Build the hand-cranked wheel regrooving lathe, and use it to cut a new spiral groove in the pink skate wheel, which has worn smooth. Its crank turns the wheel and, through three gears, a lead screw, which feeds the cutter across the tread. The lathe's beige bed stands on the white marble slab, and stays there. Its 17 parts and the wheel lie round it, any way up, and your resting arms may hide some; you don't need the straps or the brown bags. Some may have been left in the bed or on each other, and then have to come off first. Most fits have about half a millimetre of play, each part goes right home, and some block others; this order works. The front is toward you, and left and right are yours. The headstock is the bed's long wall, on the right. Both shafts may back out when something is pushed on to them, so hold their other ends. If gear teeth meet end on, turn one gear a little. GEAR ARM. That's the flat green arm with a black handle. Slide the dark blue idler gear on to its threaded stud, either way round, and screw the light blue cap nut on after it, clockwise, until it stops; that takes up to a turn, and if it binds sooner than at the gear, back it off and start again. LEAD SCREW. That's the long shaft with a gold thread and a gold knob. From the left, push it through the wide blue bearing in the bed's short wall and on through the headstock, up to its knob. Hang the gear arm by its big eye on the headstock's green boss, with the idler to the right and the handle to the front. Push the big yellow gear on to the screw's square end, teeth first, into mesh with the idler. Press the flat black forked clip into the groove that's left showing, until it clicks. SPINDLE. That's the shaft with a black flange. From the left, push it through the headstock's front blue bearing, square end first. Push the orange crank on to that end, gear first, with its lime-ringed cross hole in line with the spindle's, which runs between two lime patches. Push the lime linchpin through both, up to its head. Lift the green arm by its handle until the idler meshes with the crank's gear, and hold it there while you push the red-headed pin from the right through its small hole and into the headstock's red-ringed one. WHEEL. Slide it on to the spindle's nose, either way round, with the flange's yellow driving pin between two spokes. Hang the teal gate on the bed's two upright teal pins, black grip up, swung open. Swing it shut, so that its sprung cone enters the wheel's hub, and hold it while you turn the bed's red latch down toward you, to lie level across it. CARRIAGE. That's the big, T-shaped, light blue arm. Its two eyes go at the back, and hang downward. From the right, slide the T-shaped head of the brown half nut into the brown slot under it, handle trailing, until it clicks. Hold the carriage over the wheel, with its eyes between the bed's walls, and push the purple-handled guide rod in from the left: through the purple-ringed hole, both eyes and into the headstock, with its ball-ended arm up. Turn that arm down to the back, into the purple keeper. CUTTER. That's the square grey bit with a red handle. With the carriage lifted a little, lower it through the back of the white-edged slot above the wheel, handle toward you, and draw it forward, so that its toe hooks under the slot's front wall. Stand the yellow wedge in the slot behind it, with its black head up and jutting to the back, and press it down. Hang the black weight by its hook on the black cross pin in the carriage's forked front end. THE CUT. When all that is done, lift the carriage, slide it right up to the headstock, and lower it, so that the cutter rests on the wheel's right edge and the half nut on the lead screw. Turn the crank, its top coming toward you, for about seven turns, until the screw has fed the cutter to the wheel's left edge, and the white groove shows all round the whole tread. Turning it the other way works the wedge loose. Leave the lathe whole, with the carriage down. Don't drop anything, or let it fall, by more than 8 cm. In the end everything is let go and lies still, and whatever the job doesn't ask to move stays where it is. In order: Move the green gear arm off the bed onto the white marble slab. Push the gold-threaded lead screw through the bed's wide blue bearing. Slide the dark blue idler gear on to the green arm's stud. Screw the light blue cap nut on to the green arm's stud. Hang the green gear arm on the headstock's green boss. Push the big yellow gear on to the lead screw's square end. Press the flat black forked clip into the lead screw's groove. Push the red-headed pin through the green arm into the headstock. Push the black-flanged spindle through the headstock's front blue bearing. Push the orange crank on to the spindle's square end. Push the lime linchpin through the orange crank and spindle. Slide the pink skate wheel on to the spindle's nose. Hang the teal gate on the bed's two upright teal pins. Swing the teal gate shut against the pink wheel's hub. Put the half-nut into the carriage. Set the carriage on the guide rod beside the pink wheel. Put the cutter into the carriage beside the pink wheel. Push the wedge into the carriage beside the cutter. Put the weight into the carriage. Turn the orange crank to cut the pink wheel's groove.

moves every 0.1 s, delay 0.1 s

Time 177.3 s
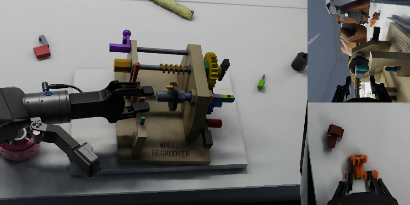C555 R651681371463592512490483598030e675586291 L533662363597501524502599490039e448601298

R502501499
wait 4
R497509500 L509501502501500500500
R493517501501499500500 L518501504502500500500
R491519501 L520501504
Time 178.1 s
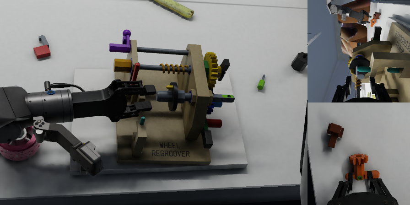C555 R651683371463592513490482598030e675586291 L535662363597500525502599490039e449601299

R493517501 L516501503e504511500
R496509501 L509501501501500500462e500510497
R498503500 L502501500500500499462
L499501500500500500474
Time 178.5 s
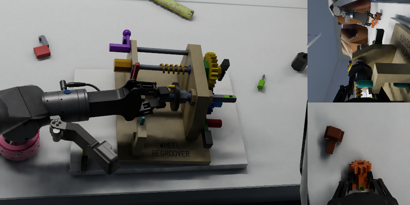C555 R649688371463592512489482598030e674588294 L540662364597500524502600491024e450603300

L499501500500500500480
R499500501500500500470 L499501500500500500480
R500500501500500500470 L499501500500500500480
R500500501500500500477
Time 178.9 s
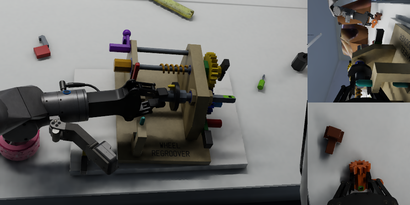C555 R649688371463592512489482598023e674588294 L540662364597499524503600491021e450604300

R500500500500500500477
R500500500500500500477
hold
R490486499498501498490 L503500500509500501490
R481472497495501496490 L506500500518500501490
R457463500495500496490 L507501501517500501490
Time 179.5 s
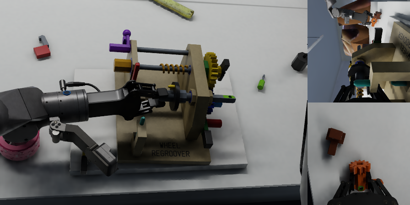C555 R647686370465593509490486599023e674587294 L540662364597498524502600500021e451604300

R442463501495500495490 L505501501513500501490
R430467500495499496490 L505500501507500501490
R428471501496499496490 L506500501
R427476499496499496490 L505500500e499506497
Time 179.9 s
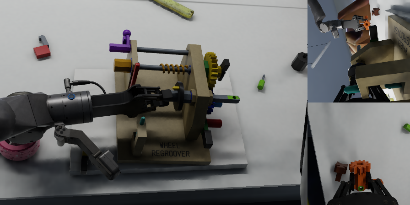C555 R626674369473596501492496600023e671584298 L542662365597496523501599516021e453607300

R426478499495499496490 L504500500e499506496
R429480499494499496490 L504500500
R432482499495499496490 L504500500
R448487501496500496490 L504500500
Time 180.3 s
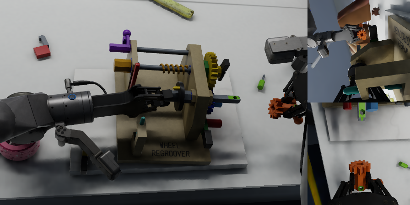C555 R597666368479598493492506600023e661582312 L542662365597495524501599516021e452608299

R461490501496500496490 L504500500
R481494503497500497490 L504500500
R493497502 L504500500
R501499502 L504500500
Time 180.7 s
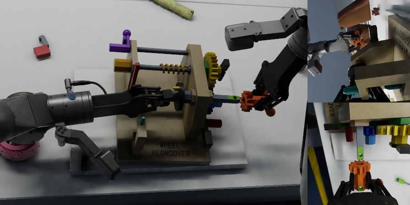C555 R584664368483598488492511599023e650581321 L542662365597495524501599516021e452608299

L504500500
L504500500
L504500500
L504500500
L504500500
L504500500
L504500500
L504500500
L504500500
L504500500
R497500500497501500490 L504500500
R494500500493501500490 L504500500
R492500500495501500490 L504500500
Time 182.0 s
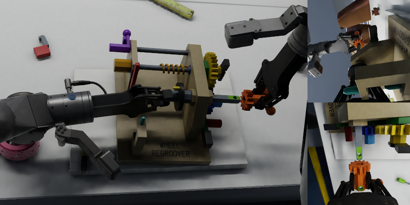C555 R584663368484597485493514599023e649580322 L542662365597495524501599516021e452608299

R493501500e491488505 L504500500
R494501498e493485503 L504500500
R498498502 L504500500
R498499500 L504500500
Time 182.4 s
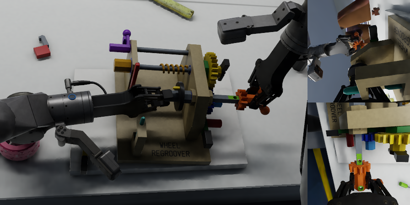C555 R581663368483597482494517598023e645577324 L542662365597495524501599516021e452608299

R497501498 L504500500
R497502499e496490501 L504500500
R497502501e494488502 L504500500
R500501502 L504500500
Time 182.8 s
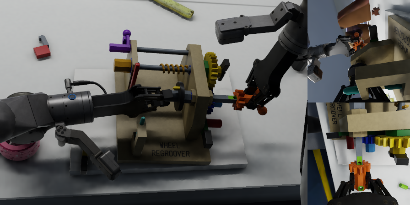C555 R580663368483597482494517598023e644575325 L542662365597495524501599516021e452608299

R500500503 L504500500
R499500502 L504500500
R498500500 L504500500
Re497491500 L504500500
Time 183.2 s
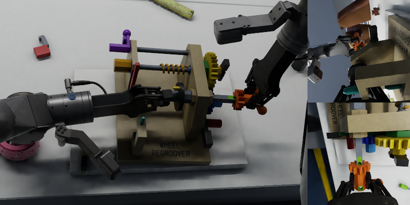C555 R580663368484597481494518598023e643574325 L542662365597495524501599516021e452608299

Re497492500 L504500500
L504500500
L504500500
L504500500
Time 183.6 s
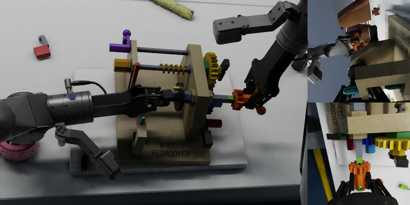C555 R579663368483597482494517598023e642572325 L542662365597495524501599516021e452608299

L504500500
L504500500
L504500500
L504500500
L504500500
L504500500
L504500500
L504500500
R495500500 L504500500495500499490
R490500499 L504500500489500499490
R491500499500499500514 L504500500487500499490
R494500499 L503500500488501500490
R495500499e496492501 L503500500488501500490
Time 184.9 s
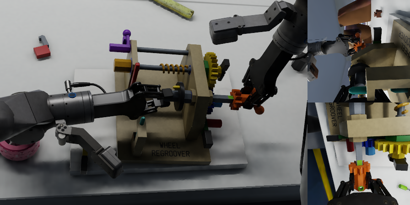C555 R578663368484597482494517598029e641571326 L543662365597497524503600501022e451607299

R499500498500500501493e497491500 L503500500487500500490
R495500499500500500491 L503499500487500500490
R487500499500500500493 L503499500488500500490
R481501500 L503500500488500499490
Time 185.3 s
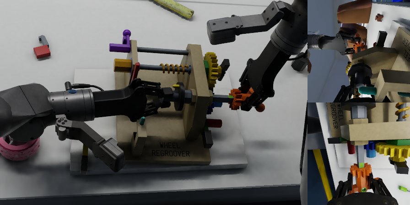C555 R577663367484597482495517598030e639570326 L543662365597501524504598482022e450605299

R476500499 L503500500488500499490
R478500498500498502500 L503500499493501500490
R500500500500500500500 L500500500500500500490
R500500500500500500500 L500500500500500500490
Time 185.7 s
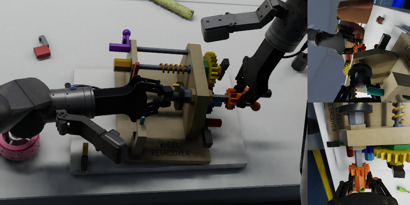C555 R574663368485597483494516598027e638570327 L543662365597503525505595471022e450603299

R505500502
R496500499
hold
hold
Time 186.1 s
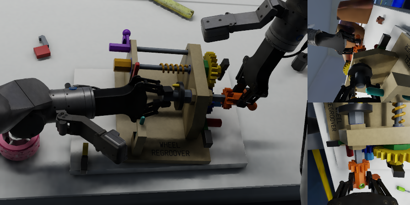C555 R575663368485598483495516599027e638570327 L543662365597503525505595470022e450604299

R501501499
R503501500
R502500500
hold
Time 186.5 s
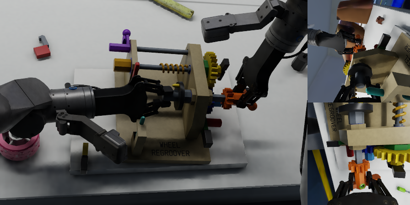C555 R575663368485597483495516599027e638570327 L543662365597503525505595470022e450603299

hold
hold
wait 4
R495500499 L500500500498500500490
R490500499 L500500500497500500490
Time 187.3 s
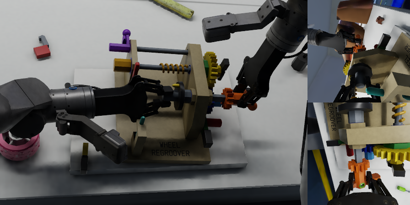C555 R575663368485597483495516599027e638570327 L543662365597503525505595470022e450603299

R487500499 L500500500496500500490
R487500499 L500500500496500500490
R491501499 L500500500496500500490
R496501500e494494501 L500500500496500499490
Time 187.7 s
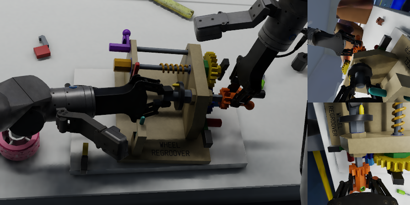C555 R571663368485597483495516599027e635569328 L543662365597504524505593464022e450603299

Re495493500 L500500500496500499490
L500500500496500500490
L500500500497500500490
L500500500497500500490
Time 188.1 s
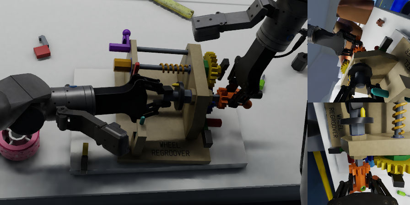C555 R571663368485597483495517599027e634568328 L543662365597505524505591459022e450602300

hold
hold
hold
hold
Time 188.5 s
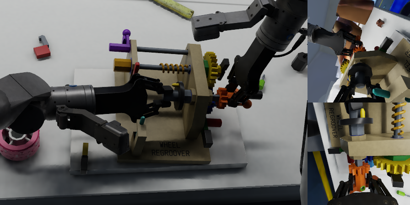C555 R570663368485597483495516599027e634568328 L543662365597506524505590457022e450601300

hold
R498500500 L500500500496500500490
R496500499 L500500500492500499490
R495500499 L500500500495500500490
R495499499
R495499499
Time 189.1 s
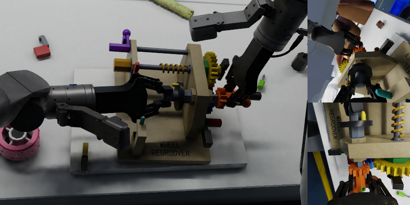C555 R569663368485597483495516599027e633568329 L543661365597507524506587451022e450600300

R495499500
R496499500e495495501
R498499500e496495500
R501499501
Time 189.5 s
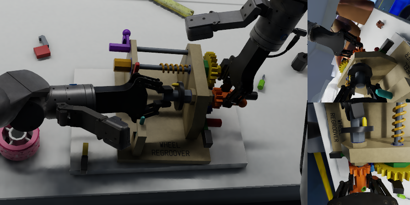C555 R568663367485597483495517598027e632567329 L543661365597507524506587451022e450600300

hold
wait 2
R496500499
R492500499
R493500499
